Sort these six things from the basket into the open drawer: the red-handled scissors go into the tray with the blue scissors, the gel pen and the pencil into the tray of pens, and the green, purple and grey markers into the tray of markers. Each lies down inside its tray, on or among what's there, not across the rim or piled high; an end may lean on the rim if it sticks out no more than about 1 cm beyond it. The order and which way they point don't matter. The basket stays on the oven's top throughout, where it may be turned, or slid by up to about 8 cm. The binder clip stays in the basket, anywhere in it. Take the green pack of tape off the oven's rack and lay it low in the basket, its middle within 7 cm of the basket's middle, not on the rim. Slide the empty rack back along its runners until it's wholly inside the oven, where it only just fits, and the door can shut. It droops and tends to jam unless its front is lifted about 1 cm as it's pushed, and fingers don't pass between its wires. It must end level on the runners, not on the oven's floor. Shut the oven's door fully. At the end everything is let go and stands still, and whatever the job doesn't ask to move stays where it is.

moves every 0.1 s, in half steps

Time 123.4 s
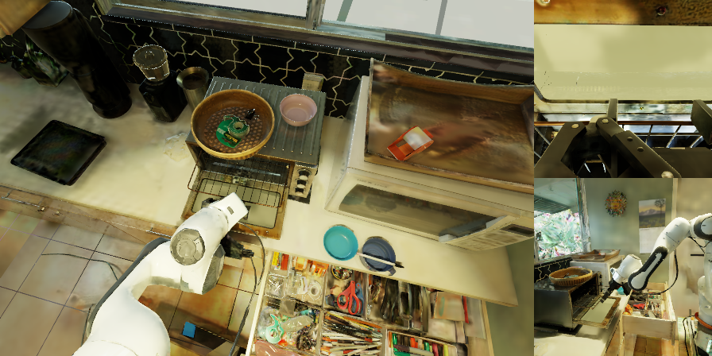C563 R468692325512580559402499520071e442586193

R521502591522498493500
R521506597522498495500
R517508599522500495500
R515508600520500497500
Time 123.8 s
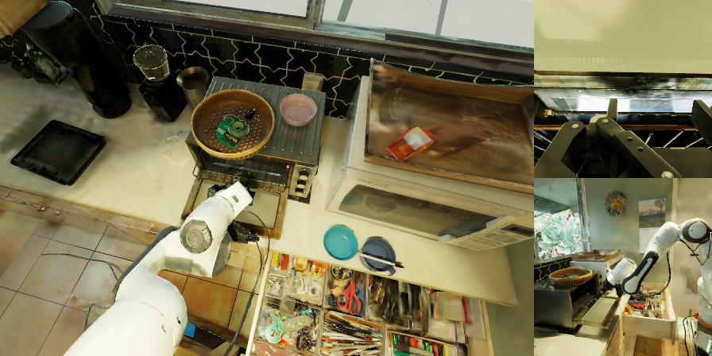C563 R471692338514573567402500520071e444590204

R515504600516500496500
R515502598514500498500
R515500594512500498500
R512498582510500498500
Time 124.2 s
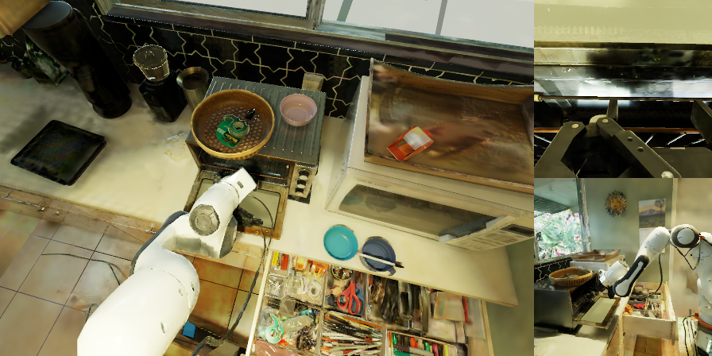C563 R474693352514569571402500520071e446596214

R510500568508498498500
R506500552
R503500542
R499500526
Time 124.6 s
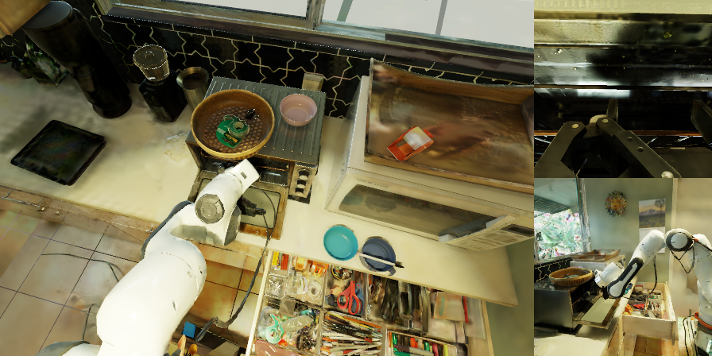C563 R476693360515568572402500520071e447600219

R496498514
R494496506
R494494502
R494492502
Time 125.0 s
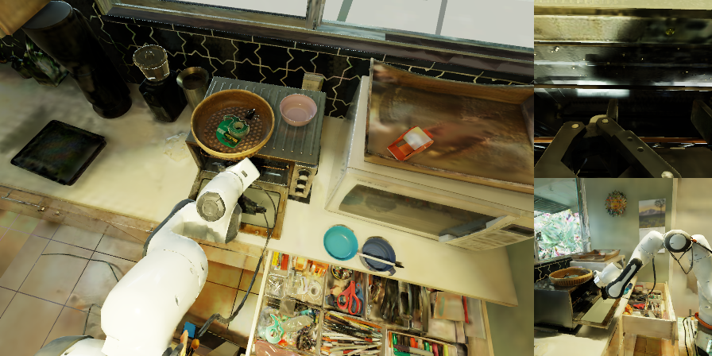C563 R476694361515567572402500520071e448601221

R494492500
R494492500
R494492500
R496492500
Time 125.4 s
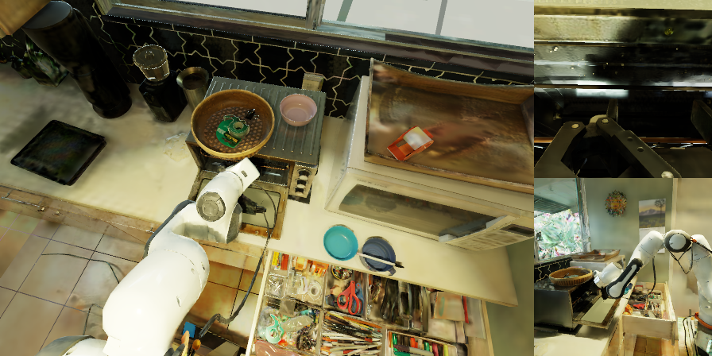C563 R476694361514567572402500519071e448601221

R496492500
R496492500
R498494500
R495494482
R491496462
R482496425498500500500
